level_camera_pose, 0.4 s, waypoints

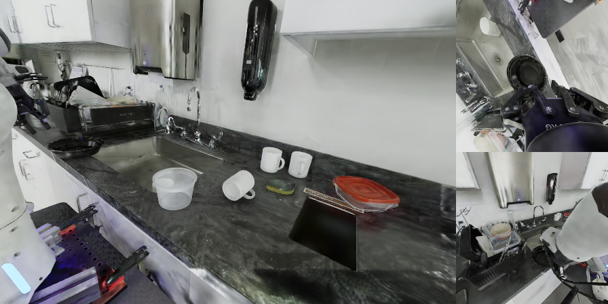R -662 227 662, 34 92 18, -84 38 -37, 40. Camera 336, 4 35 94, 100 -10 0
R334557416534592518416538463040

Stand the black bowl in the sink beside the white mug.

R328562418537591517418541460040
